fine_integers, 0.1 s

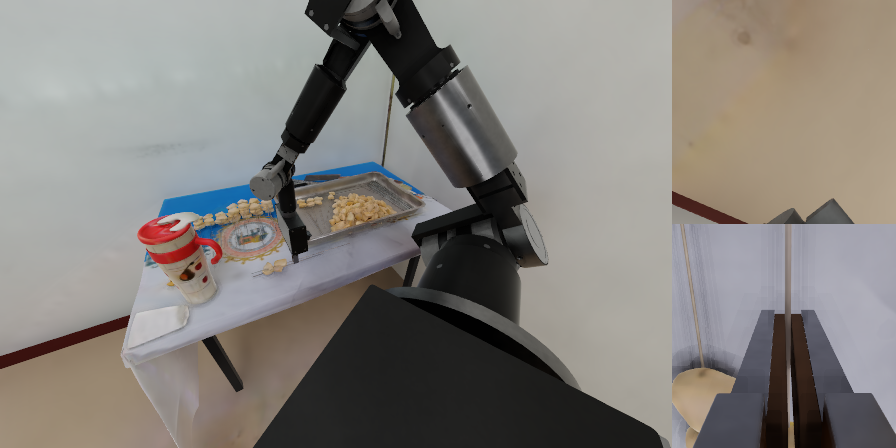R 497 -392 56, 0 0 -100, -88 48 0, 1. L 415 539 304, -2 -1 -100, -100 0 2, 74. Base. Head -55 36. Camera 105 -46 556, 46 -67 -59, -82 -57 0
49735,-39232,5611,-16073,26992,32,145,41532,53893,30371,22081,-22000,-71,7400,0,0,0,-9599,6204

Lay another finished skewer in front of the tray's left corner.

49913,-39217,4786,-16076,26926,24,0,41534,53891,30385,22081,-22000,-67,7400,-8,5,0,-9581,6204
